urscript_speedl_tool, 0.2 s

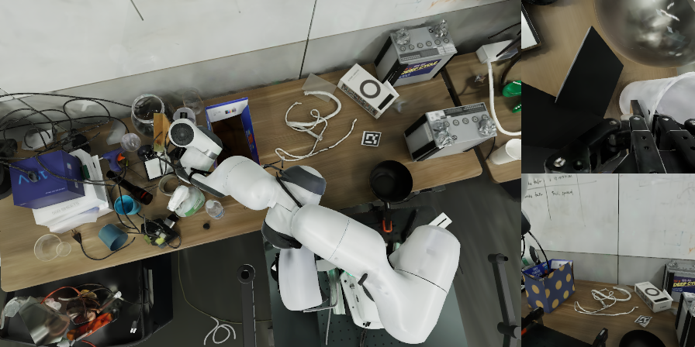R -312 1213 502, -22 88 42, 5 -42 91, 9. Camera 1309, 0 97 25, 100 0 0

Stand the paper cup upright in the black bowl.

speedl(in_tool([0.013, 0.036, -0.062, -0.06, 0.00, -0.03]), a=5)
rq_move(229)
